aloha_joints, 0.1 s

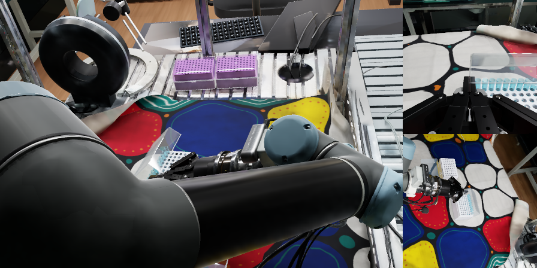R joints -42 -63 97 -65 -36 -151, 558 17 94, 18 93 -32, 98 -19 0, 2. Camera -1 -248 738, 72 20 -66, 14 -98 -13
[-0.738, -1.106, 1.691, -1.134, -0.622, -2.630, 0.02]

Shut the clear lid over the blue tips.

[-0.752, -1.072, 1.679, -1.073, -0.603, -2.704, 0.00]
